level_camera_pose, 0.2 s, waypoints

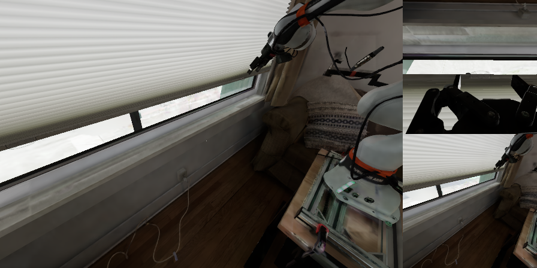R 320 217 926, -33 88 35, -73 0 -69, 88. Camera 813, 3 60 80, 100 -6 0
R580554482467588535427500431088

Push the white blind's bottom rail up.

R580553482467587535428500431088
